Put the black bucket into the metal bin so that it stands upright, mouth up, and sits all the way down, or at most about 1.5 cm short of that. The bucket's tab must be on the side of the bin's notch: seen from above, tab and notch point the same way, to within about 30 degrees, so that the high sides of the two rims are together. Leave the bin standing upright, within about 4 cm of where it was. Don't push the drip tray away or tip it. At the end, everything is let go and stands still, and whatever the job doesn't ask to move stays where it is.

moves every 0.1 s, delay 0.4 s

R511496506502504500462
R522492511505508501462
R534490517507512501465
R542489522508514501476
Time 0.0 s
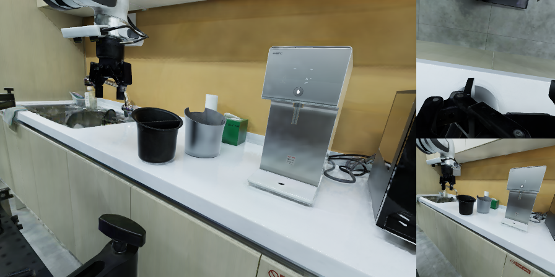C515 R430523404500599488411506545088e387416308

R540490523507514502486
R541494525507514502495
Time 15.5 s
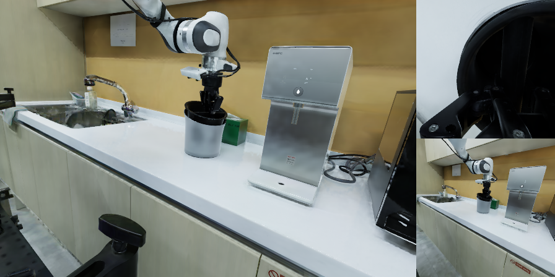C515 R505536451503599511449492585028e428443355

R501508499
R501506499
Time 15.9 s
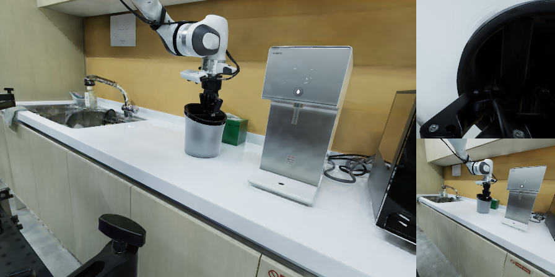C515 R505538451503599511449492585028e428443355

R501505499
R500504498
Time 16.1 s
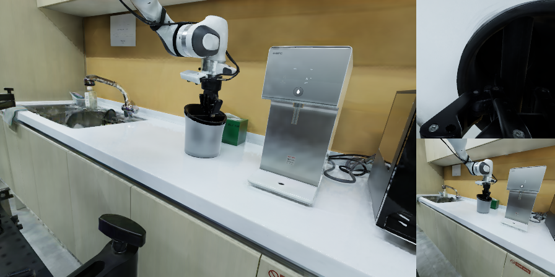C515 R505539451503599511449492585028e428443355

R500503498
hold
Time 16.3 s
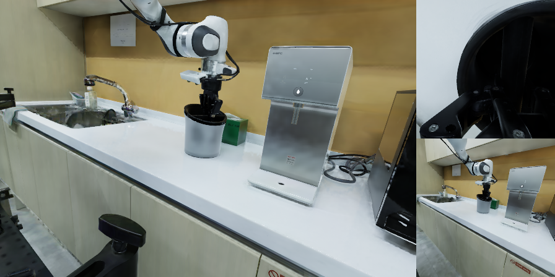C515 R505539451503599511448492585028e428443355

hold
R500497499
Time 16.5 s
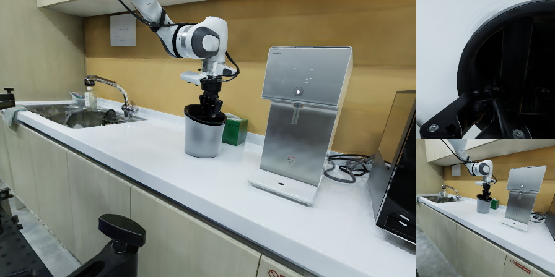C515 R505539451503599511448492585028e428443355

R500497499
R499497499
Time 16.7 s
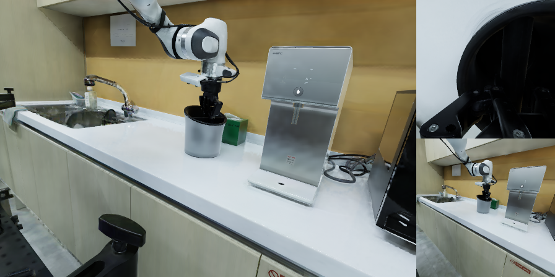C515 R505540451503599511447492584028e428443355

R499497499
R499498499
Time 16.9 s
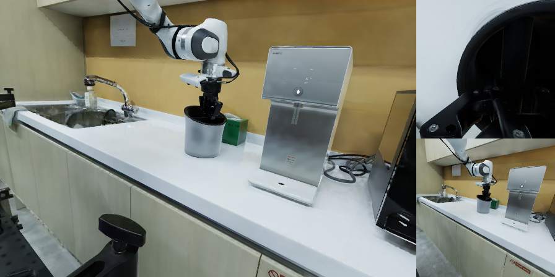C515 R505541451503599512447492584028e428443355

R499498499
hold
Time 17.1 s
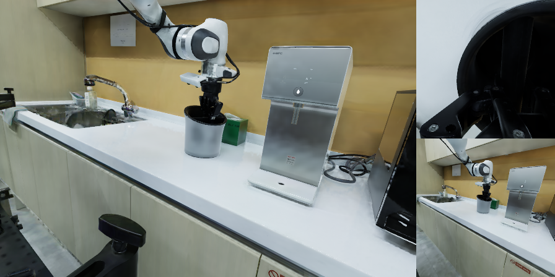C515 R505540451503599512447491584028e428443355

hold
R499501499
